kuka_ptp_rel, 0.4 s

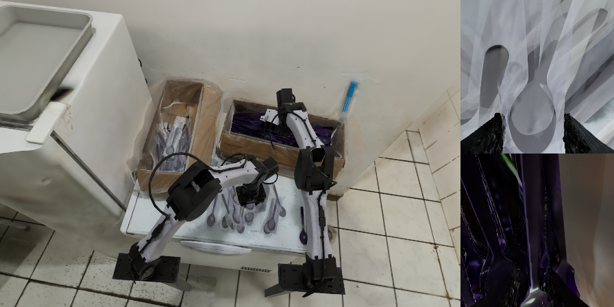R joints 9 149 136 -53 14 -63, 593 -213 95, 42 -18 -89, 84 -31 45, 23. L joints -50 134 98 -57 8 -64, 255 -68 32, -14 -4 -99, 25 -97 1, 43. Camera -97 2 984, 52 2 -86, 6 -100 1

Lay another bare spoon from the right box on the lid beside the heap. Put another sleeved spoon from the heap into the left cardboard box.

R: PTP_REL {A1 0.00, A2 0.40, A3 0.70, A4 -0.49, A5 0.14, A6 0.07}
R: GRIP(0.0)
L: GRIP(0.0)
